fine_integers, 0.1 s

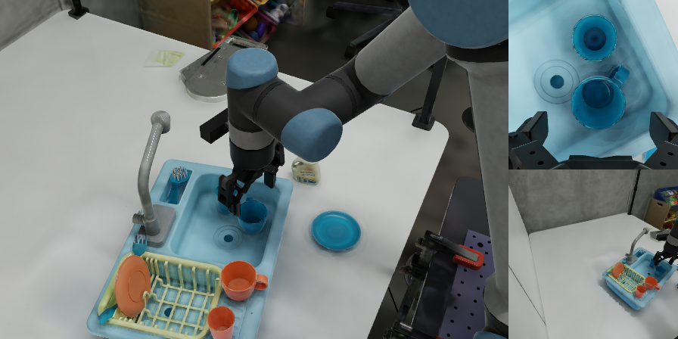R 514 -65 127, -1 1 -100, -28 -96 0, 85. Camera 215 508 887, 31 -61 -73, -89 -46 0
51414,-6469,12745,-31062,4395,145,8493

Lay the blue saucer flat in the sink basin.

51555,-6511,13158,-31060,4390,78,8500
